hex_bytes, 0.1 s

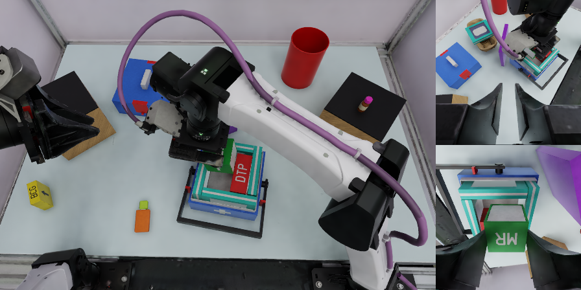R -13 524 253, -15 99 9, 17 -6 98, 60. L -216 373 229, 77 37 52, 56 -1 -83, 20. Camera 707, -1 89 45, 100 1 0

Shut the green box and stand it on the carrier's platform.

7FF7F483C800800800C98800800800800800800C6E
